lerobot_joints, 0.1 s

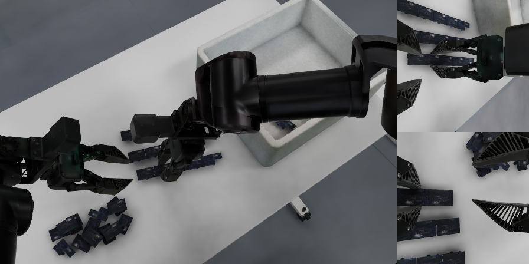R joints -65 -32 83 -86 -43 50 23, 486 -50 15, 14 40 -91, 94 -34 0, 26. L joints -54 18 -51 -47 3 -8 -82, 495 25 90, -24 -69 -68, -94 33 0, 40. Camera 172 55 834, 38 -25 -89, -55 -84 0
{"right_j1.pos": -64.5, "right_j2.pos": -32.4, "right_j3.pos": 83.5, "right_j4.pos": -86.3, "right_j5.pos": -43.1, "right_j6.pos": 50.1, "right_j7.pos": 23.2, "right_grip.pos": 27, "left_j1.pos": -54.4, "left_j2.pos": 18.1, "left_j3.pos": -51.2, "left_j4.pos": -46.8, "left_j5.pos": 3.1, "left_j6.pos": -8.3, "left_j7.pos": -82.2, "left_grip.pos": 42}

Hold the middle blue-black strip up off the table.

{"right_j1.pos": -64.5, "right_j2.pos": -32.5, "right_j3.pos": 83.4, "right_j4.pos": -86.5, "right_j5.pos": -43.2, "right_j6.pos": 50.2, "right_j7.pos": 23.0, "right_grip.pos": 0, "left_j1.pos": -54.4, "left_j2.pos": 18.1, "left_j3.pos": -51.2, "left_j4.pos": -46.8, "left_j5.pos": 3.1, "left_j6.pos": -8.3, "left_j7.pos": -82.2, "left_grip.pos": 44}
